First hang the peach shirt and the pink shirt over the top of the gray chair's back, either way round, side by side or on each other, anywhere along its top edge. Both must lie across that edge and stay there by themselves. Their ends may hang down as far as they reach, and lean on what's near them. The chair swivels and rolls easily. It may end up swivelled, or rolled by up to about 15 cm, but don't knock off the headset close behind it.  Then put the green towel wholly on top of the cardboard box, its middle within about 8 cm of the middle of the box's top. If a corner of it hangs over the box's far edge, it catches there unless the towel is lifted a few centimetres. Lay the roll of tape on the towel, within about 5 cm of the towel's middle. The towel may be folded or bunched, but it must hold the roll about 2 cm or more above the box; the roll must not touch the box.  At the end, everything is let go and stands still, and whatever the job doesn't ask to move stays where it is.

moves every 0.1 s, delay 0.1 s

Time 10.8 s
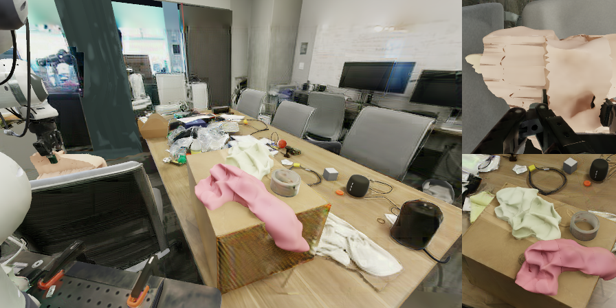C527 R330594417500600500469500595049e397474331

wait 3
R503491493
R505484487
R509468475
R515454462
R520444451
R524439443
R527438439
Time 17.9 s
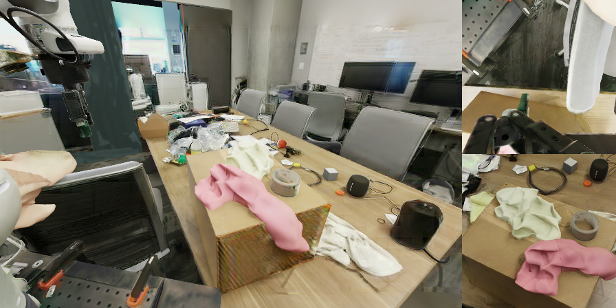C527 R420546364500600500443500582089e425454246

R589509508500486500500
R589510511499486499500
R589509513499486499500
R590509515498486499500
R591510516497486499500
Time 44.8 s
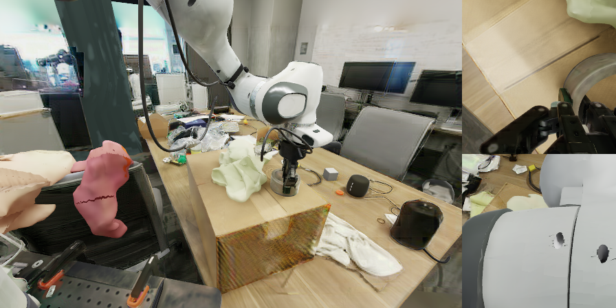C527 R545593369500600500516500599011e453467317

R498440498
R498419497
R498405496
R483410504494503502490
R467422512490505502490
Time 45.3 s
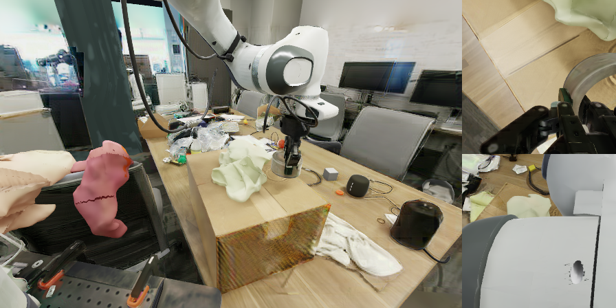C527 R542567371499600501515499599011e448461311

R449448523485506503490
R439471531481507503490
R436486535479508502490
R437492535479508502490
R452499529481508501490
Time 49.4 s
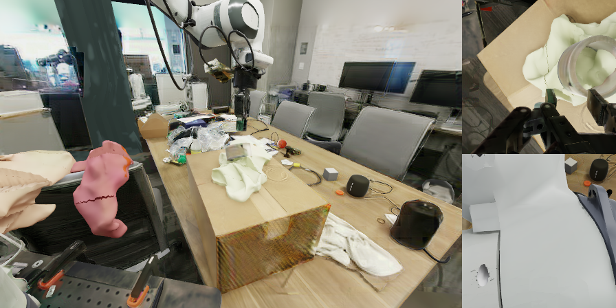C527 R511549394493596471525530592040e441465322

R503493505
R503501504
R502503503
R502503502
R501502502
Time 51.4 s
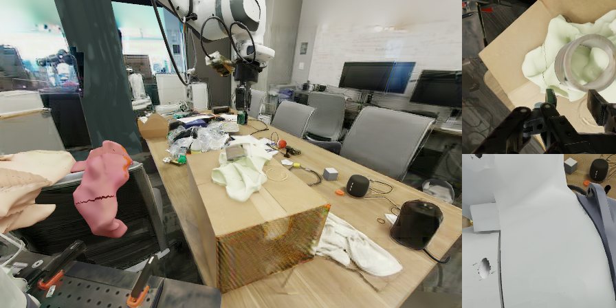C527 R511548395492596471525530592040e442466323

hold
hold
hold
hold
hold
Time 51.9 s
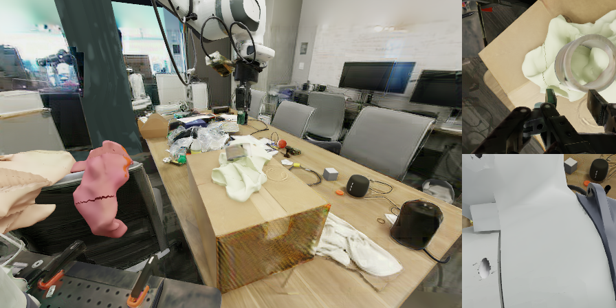C527 R511548395492596471525530592040e442466323

hold
hold
hold
hold
hold
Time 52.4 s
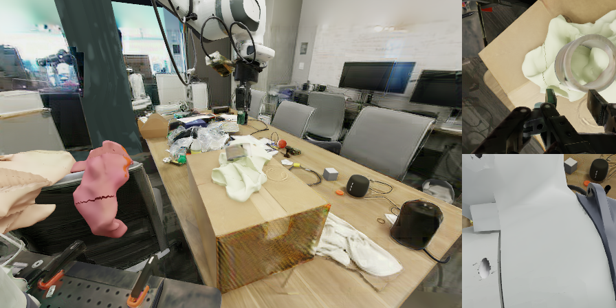C527 R511548395492596471525530592040e442466323

done
